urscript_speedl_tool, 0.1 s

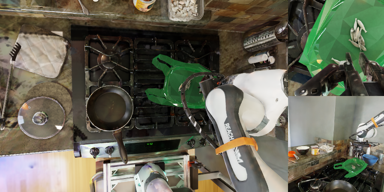R 392 609 21, -2 100 0, -37 -1 93, 20. Camera 770, 21 98 -1, 98 -21 0

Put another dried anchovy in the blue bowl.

speedl(in_tool([0.039, 0.017, 0.016, 0.00, 0.00, 0.00]), a=5)
rq_move(197)
